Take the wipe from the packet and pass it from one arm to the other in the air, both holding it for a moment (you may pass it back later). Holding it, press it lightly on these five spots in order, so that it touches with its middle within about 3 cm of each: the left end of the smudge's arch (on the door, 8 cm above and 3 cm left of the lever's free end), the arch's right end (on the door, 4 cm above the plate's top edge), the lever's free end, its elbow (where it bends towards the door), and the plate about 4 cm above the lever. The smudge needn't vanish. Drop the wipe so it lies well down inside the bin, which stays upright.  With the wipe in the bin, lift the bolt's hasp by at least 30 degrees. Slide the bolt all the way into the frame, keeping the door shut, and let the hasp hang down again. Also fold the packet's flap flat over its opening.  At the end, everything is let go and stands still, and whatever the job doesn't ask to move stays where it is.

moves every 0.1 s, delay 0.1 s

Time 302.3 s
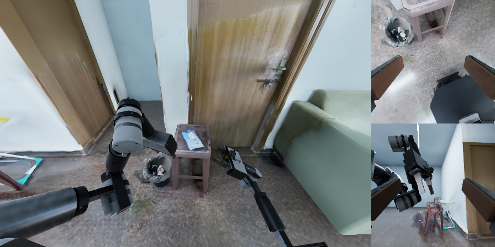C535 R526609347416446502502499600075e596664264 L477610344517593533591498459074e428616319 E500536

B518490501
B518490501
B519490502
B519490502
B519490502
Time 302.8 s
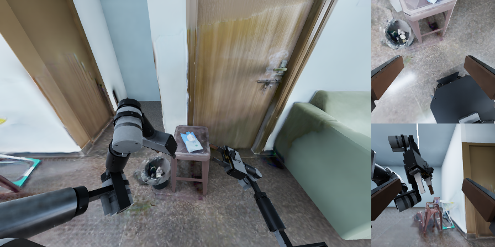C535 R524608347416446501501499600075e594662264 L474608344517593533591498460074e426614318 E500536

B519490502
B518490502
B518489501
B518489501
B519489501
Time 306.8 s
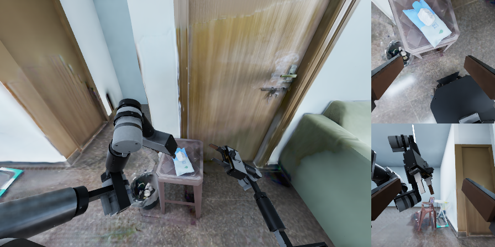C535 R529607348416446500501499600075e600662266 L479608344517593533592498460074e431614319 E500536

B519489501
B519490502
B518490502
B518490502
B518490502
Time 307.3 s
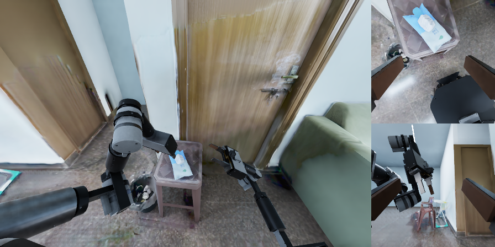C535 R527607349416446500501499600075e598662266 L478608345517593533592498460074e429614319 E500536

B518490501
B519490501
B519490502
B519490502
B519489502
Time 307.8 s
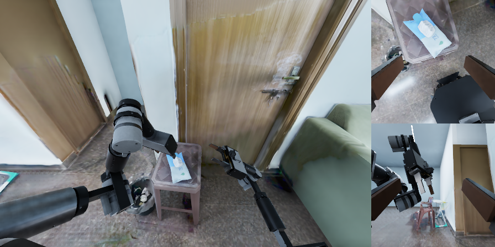C535 R529606347416446501502499600075e599660263 L479606343517593533591498459074e430612318 E500536

B518489502
B518489501
B518490502
B519490502
B519490502
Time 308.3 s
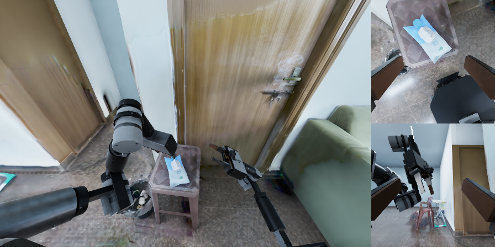C535 R528607344416446501501499600075e599661261 L478607340517593533591498459074e430613314 E500536

B519490501
B519490501
B518490502
B518490502
B518490502
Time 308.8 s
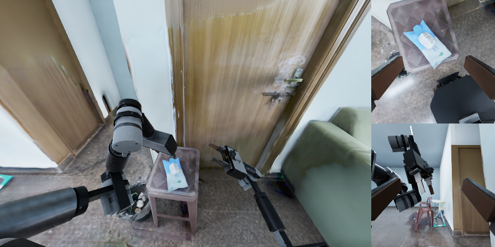C536 R525609348416446500501499600075e596663266 L475609344517593533592498460074e427615318 E500536

B518489501
B519489501
B519489502
B519490502
B519490502
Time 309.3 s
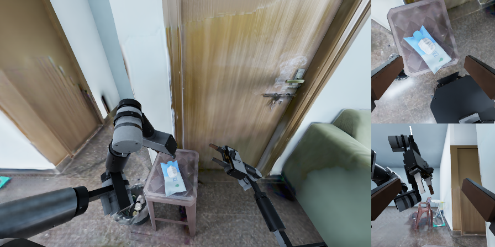C535 R528607349416446501502499600075e599661266 L479607346517593533591498459074e430613320 E500536

B518490502
B518490501
B518490501
B518490502
B519490502
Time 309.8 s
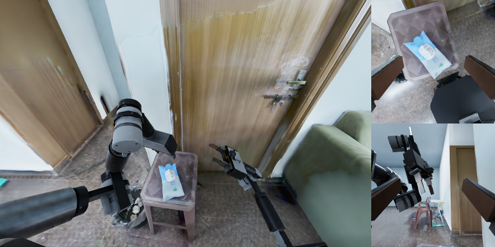C535 R527608348416446501502499600075e598663265 L478609345517593533591498459074e429615320 E500536

B519490502
B519489502
B519489502
B518489501
B518490501
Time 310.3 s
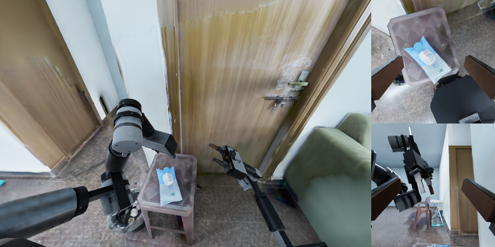C536 R528609348416446501501499600075e599664265 L478610344517593533592498460074e429616319 E500536

B518490502
B518490502
B519490502
B514492501
B510494501
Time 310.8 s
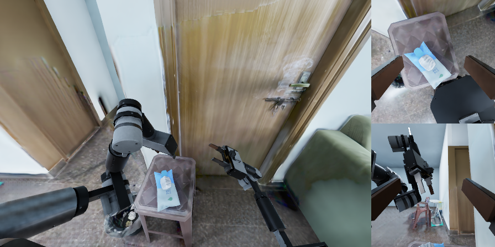C535 R532605345416446501502499600075e602659262 L482605342517593533591498459074e434611316 E500536

B506496501
hold
hold
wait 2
L500505501499498500500e499501500
L499518502495492500500e493507499
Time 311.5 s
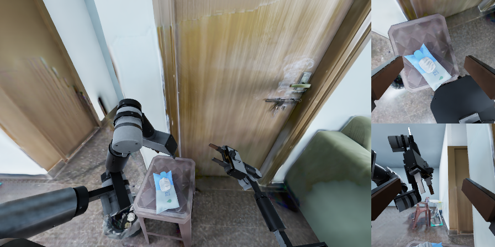C535 R527607349416446501502499600075e597662266 L477608346517593533591497460074e428615320 E500536

L497535502490486500500e487514497
L495549501487481500500e481521495
L492559499486477501500e477524494
L489563496485475503500e475524492
L487562493486475503500e476523491
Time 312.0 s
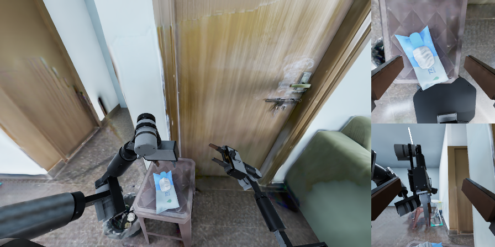C535 R527607349416446501502499600075e597662266 L475632346508598516600493494074e419623318 E500536

L487556491488477503500e478521491
L489544491490483504500e483516492
L493526494494490502500e490509495
L497510498498496501500e496504498
L499502500
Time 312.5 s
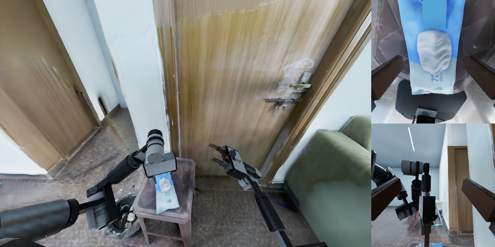C535 R527607349416446501502499600075e597662266 L470654342500600500596500527074e410631315 E500536

hold
hold
hold
L501506500500501500460
L503511500500501499460
L501512499500501500472
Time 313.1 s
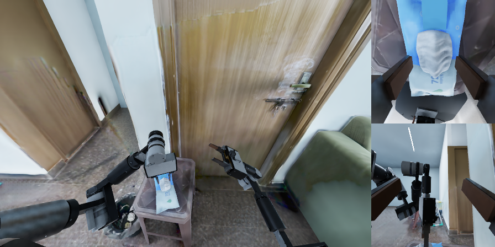C535 R527607349416446501502499600075e597662266 L470656342500600500596500527045e410632315 E500536

L499511499500501500485
L500509500500500500494
L500508500
L500506500
L499504500
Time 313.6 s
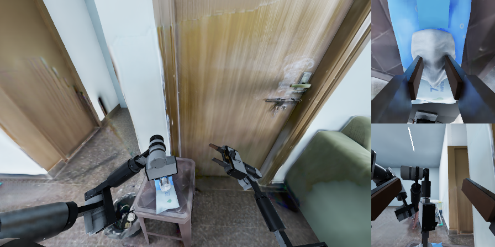C535 R527607349416446501502499600075e597662266 L470661342500600500596500526025e408634313 E500536

L499502500500500500475
L500501500500500500475
L500501500500501500490
L500501500500501500490
L500500500500500500490
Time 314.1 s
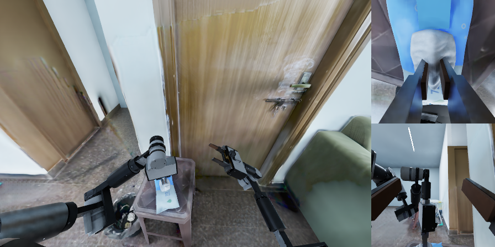C535 R527607349416446501502499600075e597662266 L470662342500600500597500526011e408634313 E500536

L503478500502502499490
L505456501503505498490
L511462503505510496490
L516475504508514494490
L515481503508515494490
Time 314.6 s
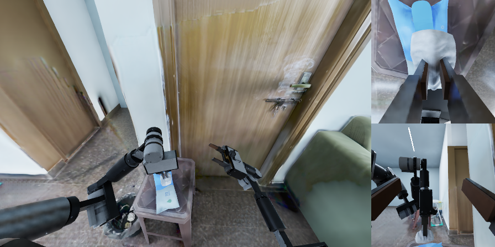C535 R527607349416446501502499600075e597662266 L473648343505600506599494515011e410629317 E500536

L515484503508515494490e491491509
L515485504508515494490e491492508
L514485504508515494490
L515484503509515494490
L514484503509515494490
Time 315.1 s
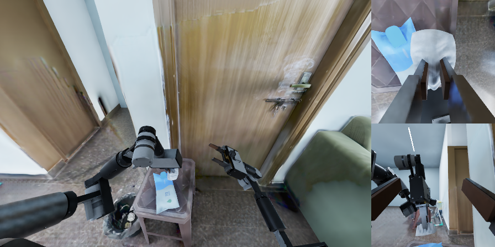C535 R527607349416446501502499600075e597662266 L483639344521596517597481483011e407625321 E500536

L515485503508515494490
L515485503508515495490e499500501
L514485503508515495490e499501499
L515485502508514494490
L515484503508514494490
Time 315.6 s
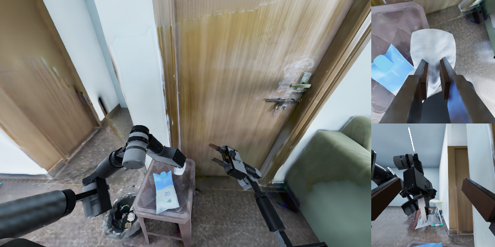C535 R527607349416446501502499600075e597662266 L491630346539589523585476453011e405623323 E500536

L515485503508515494490
L515485503508515494490
L514485503508515494490e499503498
L514484502508514494490e501504497
L515485501508514494490
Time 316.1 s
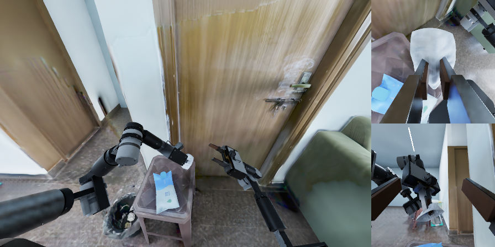C535 R527607349416446501502499600075e597662266 L500621347556580523564476427011e401623323 E500536

L515485503508515494490
L515485503508515494490
L514485503508515495490
L514485503508514495491
L515484503508514494491
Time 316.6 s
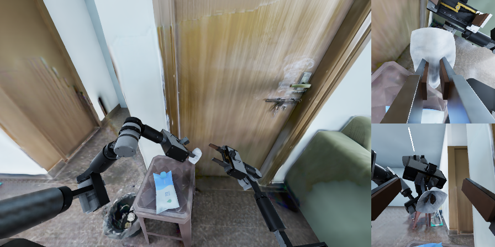C535 R527607349416446501502499600075e597662266 L509612348571569515537482409010e399621325 E500536

L515484502508515494491
L514485502508515494491
L514485503508514494491
L515485503508514494491
L515484502508515494491
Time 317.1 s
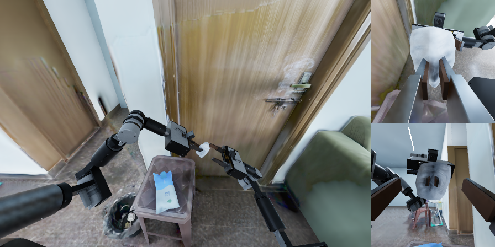C535 R527607349416446501502499600075e597662266 L518603349581558503507495400009e399618327 E500536

L508491501504508497491
L501498501e496495504
Le495496503
hold
hold
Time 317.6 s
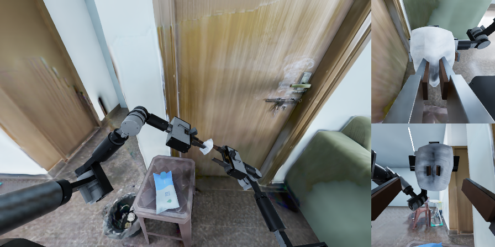C535 R527607349416446501502499600075e597662266 L521600350584555498497500400009e399615329 E500536

hold
R490489501500501500490
R481478502499502500490
R485482500
R490489500
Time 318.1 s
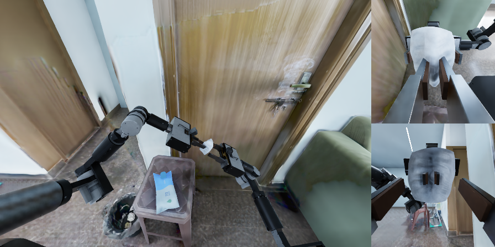C535 R522602350416446504504500600066e594661266 L521600350584555498497500400009e399615329 E500536

R495495500500500500468
R499499500500500500469
R500500500500500500490
R500500500500500500491
R500500500500500500491
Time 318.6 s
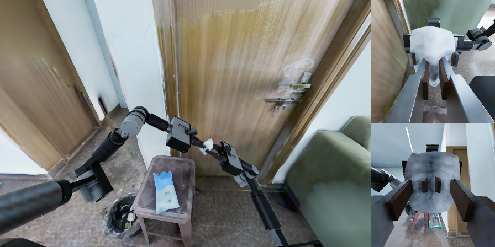C535 R520600350416446504504500600044e593661266 L521600350584555498497500400009e399615329 E500536

R500500500500499500491
hold
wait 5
L500501500500500500514
L500501500500500500512
hold
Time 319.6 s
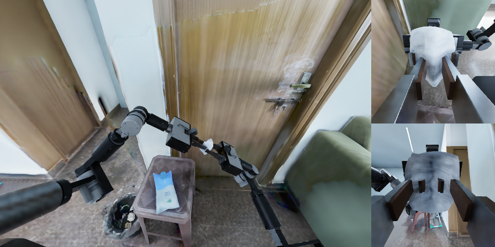C535 R520600350416446503503500600044e593661267 L521600350584555498497500400019e398615329 E500536

hold
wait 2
L494496500
L489492500
L482488501
L476485501
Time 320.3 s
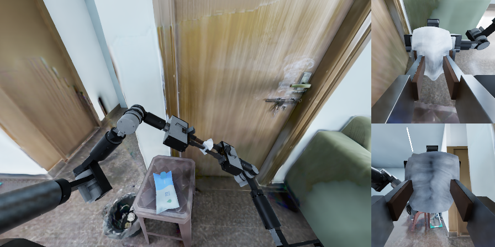C535 R520600350416446503503500600044e593661267 L518598349584555498497500400021e397614329 E500536

L487491501e486493504
L498498500e494496503
hold
hold
hold
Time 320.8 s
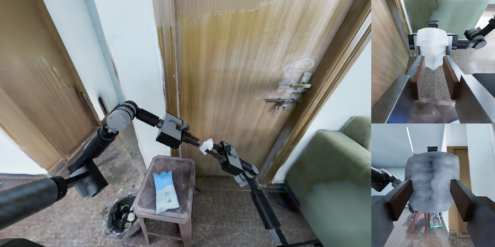C535 R520600350416446503503500600044e593661267 L512595350584555498497500400021e392612331 E500536

R500501500501501499490e500500500
R498503502502502496490e503500502
R497504505504503493490e507499507
R497506509506504489490e510498511
R498509513508506486490e513496515
R500511517510508484490e516496517
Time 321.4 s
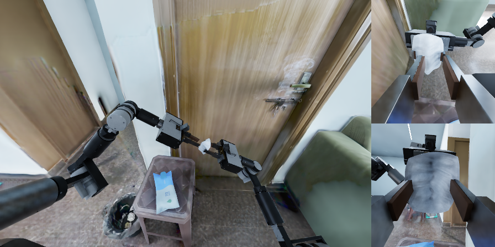C535 R519602353410457504508493599044e596660271 L512594350584555498497500400021e392612331 E500536

R503512523511509481490e518494520
R507513529512511479490e520492522
R514512535513513478490e523491522
R522512541515515476490e524489524
R530508546516517476490e525487524
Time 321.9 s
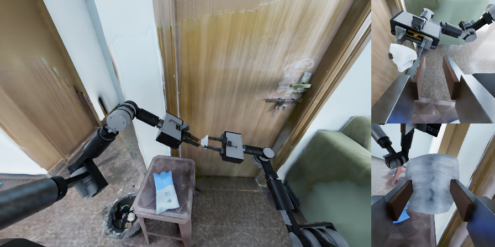C535 R524609368402494519520466592044e608655282 L512594350584555498497500400021e392612331 E500536

R539503551516519476490e526485524
R548496555516520477490e526483524
R557487556517521478490e527482524
R564480555517522477490e527480522
R570471551517523479490e526479521
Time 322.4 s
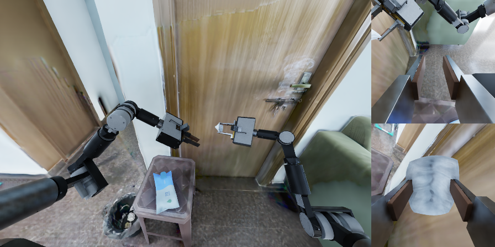C535 R550608397422524557526430566044e622647294 L512594350584555498497500400021e392612331 E500536

R576461547518523480490e526479518
R578454540517523481490e525478517
R578448532516522483490e524479515
R576445523515521485490e522480513
R573444515515521487490e520482510
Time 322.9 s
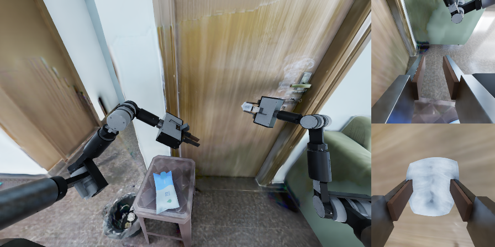C535 R592584419465523591517406530044e635635303 L512594350584555498497500400021e392612331 E500536

R566445508514519489490e519483508
R558450502512516490490e516485507
R550456498510514492490e513487505
R539464496508512494490e511489504
R528473496506508495490e508492503
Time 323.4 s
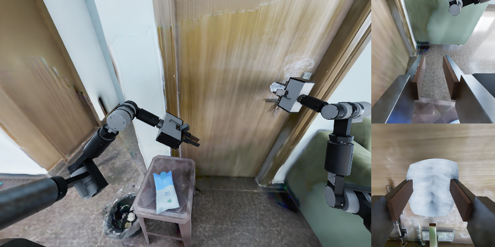C535 R625557420499504600503400504044e644627307 L512594350584555498497500400021e392612331 E500536

R516484497504504497490e504496501
R506494498e501499500
hold
hold
hold
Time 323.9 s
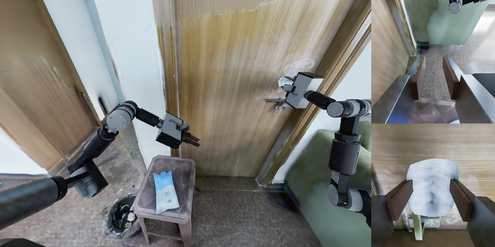C535 R630551419504499600500400499044e646624308 L512594350584555498497500400021e392612331 E500536

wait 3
R505497506e497497504
R516487519500501500490e490489513
R525478532500502500490e484480522
R526477537e481475524
R520481533e482477521
R511489522e488484514
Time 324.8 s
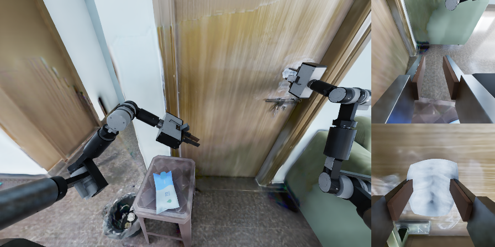C535 R641542433506499600499400499044e640617316 L512595350584555498497500400021e392612331 E500536

R503496508e496493506
hold
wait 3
R500500501
R500500502
R500500502
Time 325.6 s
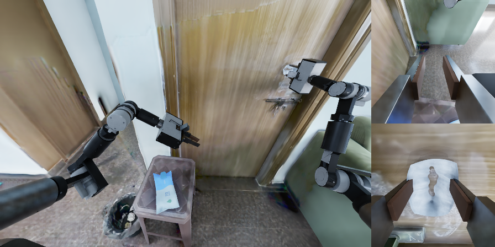C535 R643540437506499600500400499044e637614319 L512595350584555498497500400021e392612331 E500536

R500500503
R500501503e492499503
R500500500
R500500500
hold
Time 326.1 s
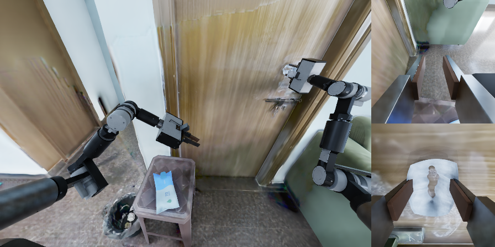C535 R643540438506499600500400499044e636613320 L512595350584555498497500400021e392612331 E500536

hold
R500500502
R500500504
R506495496
R512489487
R508492491
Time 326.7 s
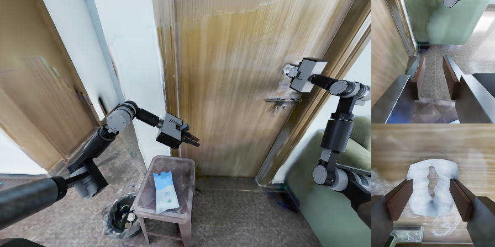C535 R645539437506500600500400500044e636613320 L512595350584555498497500400021e392612331 E500536

R502498498
hold
hold
R527499503e514494498
R579495503e539483493
R589493498e542481491
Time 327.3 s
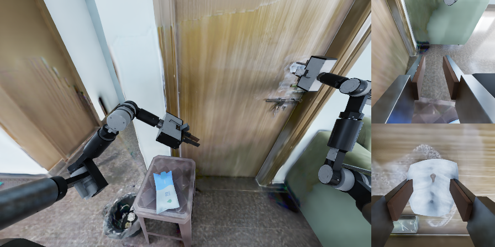C535 R656537436506499600499400499044e641611319 L512595350584555498498500400021e392612331 E500536

R544496497e521490495
R508499499
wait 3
R500500501
R500500502
R500501503
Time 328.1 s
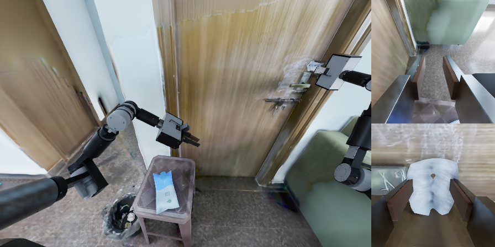C535 R674536434506499600500400499044e651607315 L513596348584555498497500400021e393613329 E500536

R500501503
hold
R500500502
R500500502
R500500502
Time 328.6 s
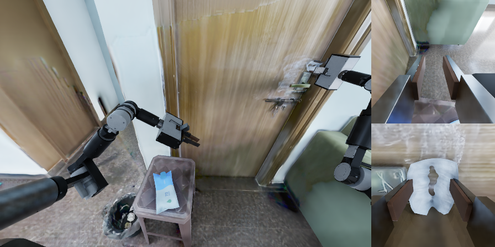C535 R674536435506499600500400499044e651607316 L513596348584555498497500400021e393613329 E500536

R500500503e494498504
R500500502e493499504
R500500500
hold
hold
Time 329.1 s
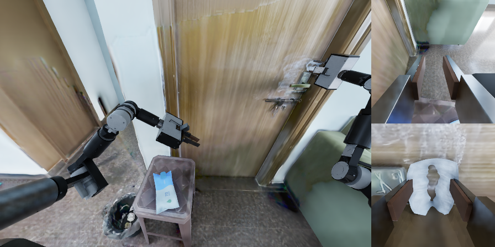C535 R674536436506499600500400499044e650606317 L513596348584555498497500400021e393613329 E500536

hold
R500500501
hold
R497492488
R495484475
R492480470
R489479468
R494488483
R500497497
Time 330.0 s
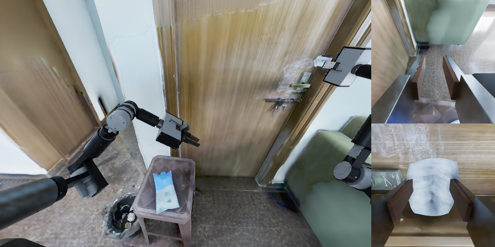C535 R670528423506500600500400500044e651606316 L513596348584555498497500400021e393613329 E500536

hold
hold
R497510501e501508496
R487533503500502500490e504527484
R474559503e508545470
R462575500e510552460
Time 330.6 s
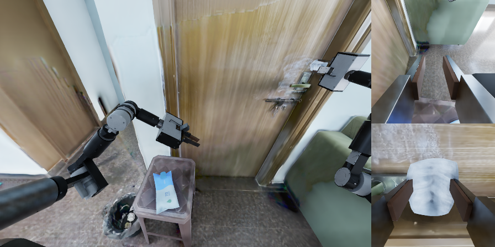C535 R665537423508498600500400498044e652613312 L513596348584555498497500400021e393613329 E500536

R460572496498499499490e510545460
R471549495498498500490e506528473
R489520498e502511489
R499505500
hold
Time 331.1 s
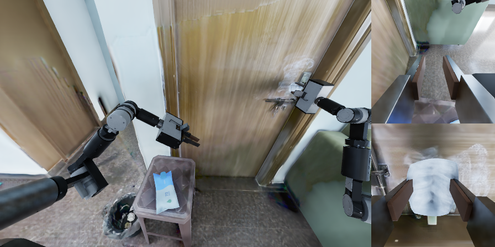C535 R652561422506500600500400500044e655629298 L513596348584555498497500400021e393613329 E500536

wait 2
R500500501
R500500502
R500500502
R500500503
R500500503
R500500502
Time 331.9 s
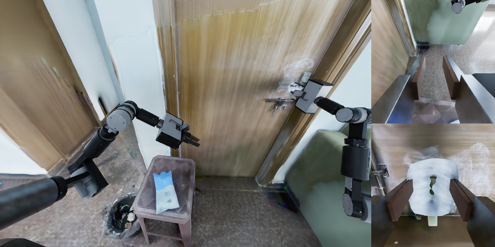C535 R652561423507500600500400500044e655629298 L513596348584555498497500400021e393613329 E500536

R500500502
R500500502
R500500503
R500501503
R500500500
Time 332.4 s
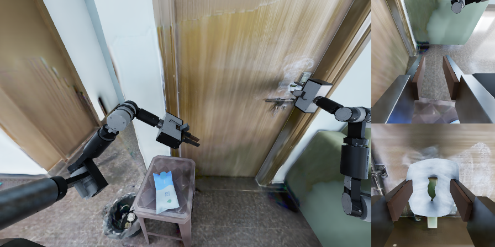C535 R652561424506500600500400500044e655629299 L513596348584555498497500400021e393613329 E500536

R500500500
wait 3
R500500501
R505495494
R510489486
R506493491
R501498499
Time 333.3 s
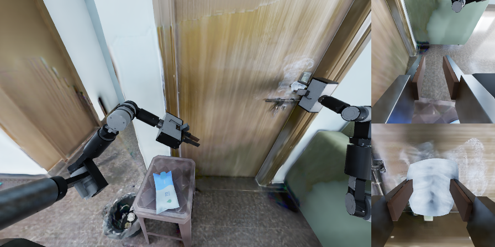C535 R654559421506500600500400500044e657628298 L513596348584555498497500400021e392613329 E500536

hold
hold
R518505502e510499494
R554510502e527497481
R563509500e529495480
R532504499e514497490
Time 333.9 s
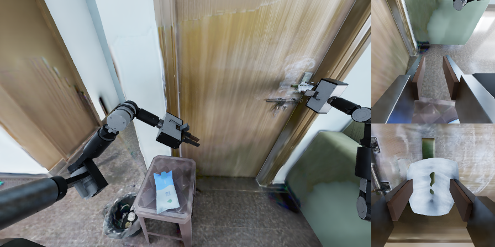C535 R667560423506500600500400500044e662626295 L512594350584555498497500400021e392612331 E500536

R506501499
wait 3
R501500501
R501500502
R500501503
R500501503
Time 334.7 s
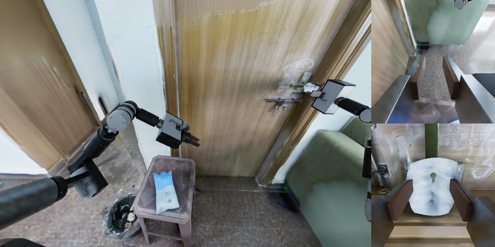C535 R673561421507500600500400500044e666626292 L513596348584555498497500400021e393613329 E500536

hold
R500500502
R500500503
R500500503
R500500502
